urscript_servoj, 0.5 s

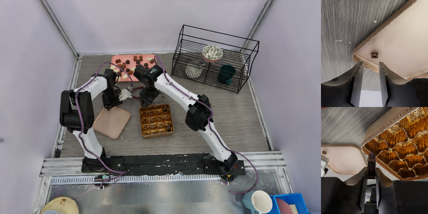R joints 49 140 140 -81 -4 85, 298 102 113, 5 16 -99, -58 -80 -16, 14. L joints -5 108 72 -53 0 68, 327 313 38, 1 0 -100, -95 -31 -1, 27. Camera -133 0 939, 45 2 -89, 2 -100 -1
servoj([0.8465, 2.4466, 2.4369, -1.4080, -0.0653, 1.4768]) # right
rq_move(215) # right
servoj([-0.0870, 1.8877, 1.2612, -0.9326, -0.0070, 1.1807]) # left
rq_move(176) # left

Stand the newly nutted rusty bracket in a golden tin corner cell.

servoj([0.8426, 2.4842, 2.4734, -1.4554, -0.1251, 1.4981]) # right
rq_move(255) # right
servoj([-0.0840, 1.8830, 1.2474, -0.9359, -0.0065, 1.1832]) # left
rq_move(173) # left
